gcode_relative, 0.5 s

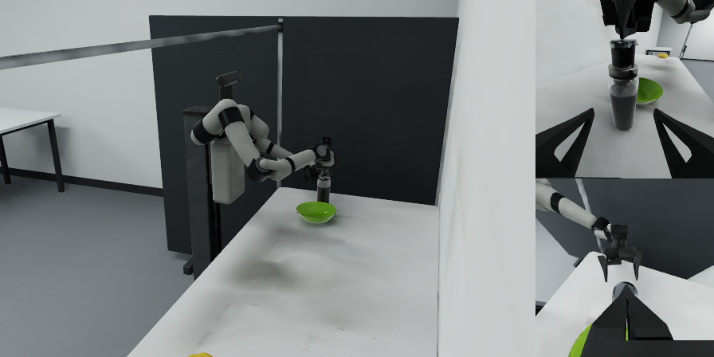R 415 215 213, -30 79 -53, 93 37 2, 0. L 380 279 111, 44 -89 -10, -90 -44 0, 89. Base. Camera 886 -1791 898, -33 88 -34, 94 35 0

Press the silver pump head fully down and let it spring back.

T1 G91 G1 X2.4 Y-12.1 Z43.7 A0.7 B0.2 C0.7 S70.1
T2 G91 G1 X0.0 Y0.0 Z0.0 A0.0 B0.0 C0.0 S90.0
